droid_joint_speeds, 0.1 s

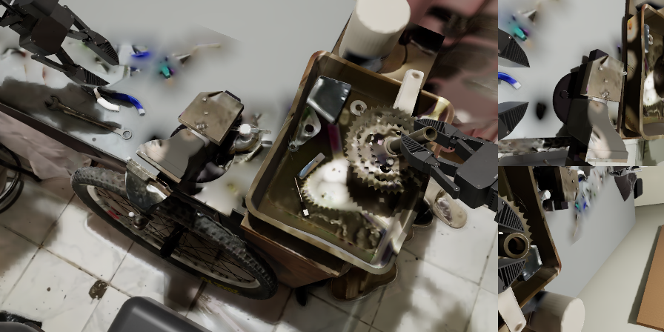R joints -92 -64 98 -81 -71 4 51, 581 -226 958, 34 84 -41, 93 -37 1, 29. L joints -41 68 -28 -98 19 25 -82, 472 313 899, 11 -62 -78, -99 -12 -5, 40. Camera 233 -100 1569, 28 13 -95, 46 -89 1

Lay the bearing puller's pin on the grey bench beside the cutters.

[0.00, 0.00, 0.00, 0.00, 0.00, 0.00, 0.00, 1.00, -0.20, -0.25, -0.21, -0.21, -0.21, 0.13, -0.07, 0.57]
